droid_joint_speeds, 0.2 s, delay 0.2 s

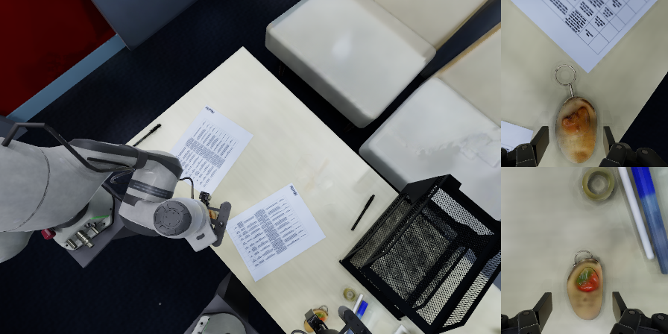R joints 24 -15 -77 -171 -48 161 0, 233 -488 46, 1 0 -100, -13 -99 0, 70. L joints -28 10 -21 -157 17 166 -3, 232 -1 25, 0 0 -100, -90 -44 0, 65. Camera 340 -113 852, 14 12 -98, 67 -75 0

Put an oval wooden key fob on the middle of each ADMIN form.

[0.39, 0.18, -0.31, -0.01, 0.23, 0.19, -0.14, 0.21, -0.04, 0.06, 0.06, 0.01, 0.09, 0.05, -0.07, 0.26]
